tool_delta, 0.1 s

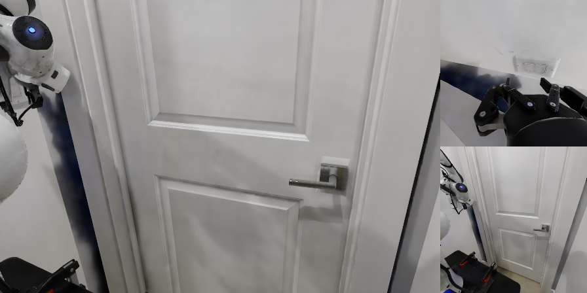R -572 167 873, -57 46 68, -32 -89 33, 78. Camera 657, -1 39 92, 100 3 0

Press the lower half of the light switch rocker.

R499490476500502502507
